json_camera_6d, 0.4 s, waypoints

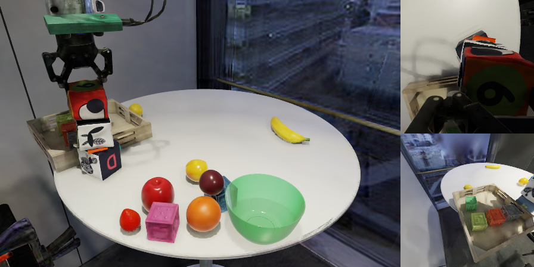R -269 -93 648, -1 89 45, -85 23 -47, 69. Camera 448, 0 -88 -48
{"arm": {"position": [-0.269, -0.093, 0.648], "rotation": [0.527, 0.390, -0.755, -0.850, 0.229, -0.475], "gripper": 0.069}}

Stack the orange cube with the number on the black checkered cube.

{"arm": {"position": [-0.266, -0.092, 0.650], "rotation": [0.533, 0.412, -0.739, -0.846, 0.252, -0.470], "gripper": 0.029}}
